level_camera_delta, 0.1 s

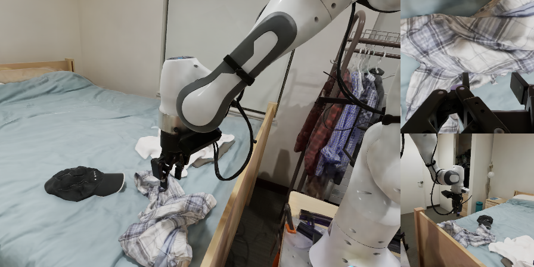R -40 399 534, 0 100 0, -60 0 -80, 55. Camera 695, 5 41 91, 99 -11 0

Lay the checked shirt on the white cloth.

R487546498500512500495
